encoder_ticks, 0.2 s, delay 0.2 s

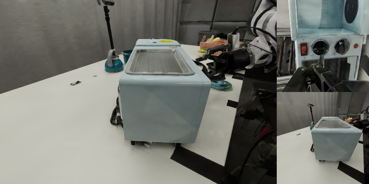R joints -55 26 10 -155 112 107 87, 426 -105 119, 90 37 -25, -21 -12 -97, 68. Camera 403 455 317, 40 -76 -51, -89 -45 -3
1423,2341,2163,286,3317,3267,3034,68

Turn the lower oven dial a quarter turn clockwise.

1420,2314,2161,270,3309,3266,3047,87
